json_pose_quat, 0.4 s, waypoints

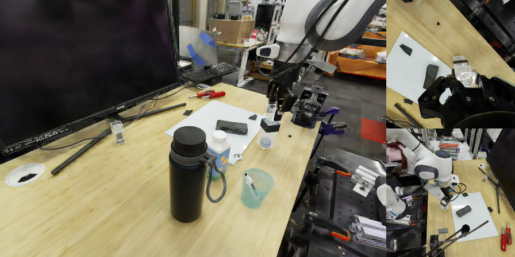R 380 -52 155, -4 -1 -100, -62 78 2, 47. Camera 301 555 448, 44 -70 -55, -83 -56 5
{"arm": {"position": [0.380, -0.052, 0.155], "rotation": [0.021, 0.331, -0.943, -0.004], "gripper": 0.047}}

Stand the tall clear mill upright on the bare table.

{"arm": {"position": [0.321, -0.094, 0.140], "rotation": [0.001, 0.343, -0.939, 0.000], "gripper": 0.007}}
